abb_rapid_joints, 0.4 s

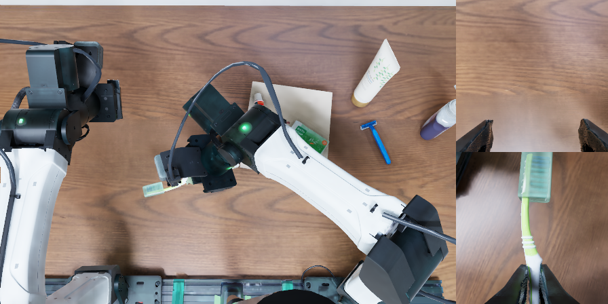R joints 47 99 84 -56 -27 -58, 212 83 183, -13 51 -85, 95 32 5, 10. L joints 0 75 72 -46 2 1, 358 251 253, 64 -1 -77, 0 -100 1, 61. Camera 19 13 895, 33 0 -94, 1 -100 0
T_ROB_R: MoveAbsJ [47.2,99.3,84.1,-56.0,-26.6,-58.4], vmax, fine, tool0;
T_ROB_R: g_MoveTo 10.2;
T_ROB_L: MoveAbsJ [-0.2,75.0,72.0,-46.4,1.6,0.6], vmax, fine, tool0;
T_ROB_L: g_MoveTo 60.5;

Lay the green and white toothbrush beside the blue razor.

T_ROB_R: MoveAbsJ [39.0,78.6,78.9,-69.3,-21.7,-44.9], vmax, fine, tool0;
T_ROB_R: g_MoveTo 4.3;
T_ROB_L: g_MoveTo 59.6;
